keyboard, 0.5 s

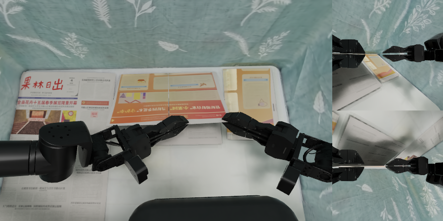R 178 614 150, -80 37 48, -5 -83 55, 7. L 48 617 143, 86 25 45, 3 85 -53, 2. Camera 761, 0 96 28, 100 0 0

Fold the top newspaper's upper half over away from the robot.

R> z24 L> r2 w1 x2
